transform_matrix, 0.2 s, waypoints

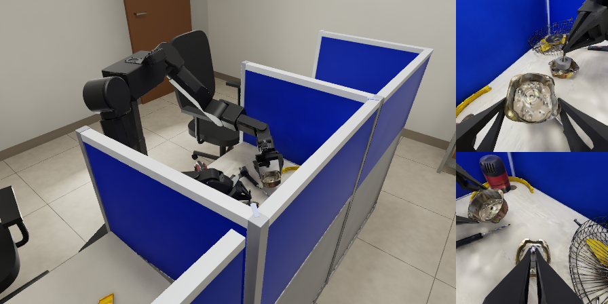R 512 -140 91, 75 33 -58, 41 -91 1, 7. L 561 26 90, 37 -84 -39, -93 -29 -23, 83. Camera 732 -1009 912, -27 78 -56, 94 33 0
right matrix: 0.524 0.409 0.747 0.512 0.248 -0.912 0.326 -0.140 0.815 0.015 -0.580 0.091; gripper: 0.007
left matrix: -0.080 -0.927 0.366 0.561 -0.450 -0.294 -0.843 0.026 0.889 -0.233 -0.394 0.090; gripper: 0.083

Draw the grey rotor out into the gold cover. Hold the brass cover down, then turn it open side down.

right matrix: 0.527 0.420 0.739 0.486 0.245 -0.907 0.341 -0.096 0.814 0.001 -0.581 0.091; gripper: 0.000
left matrix: -0.081 -0.928 0.363 0.561 -0.450 -0.291 -0.844 0.025 0.889 -0.232 -0.394 0.090; gripper: 0.065
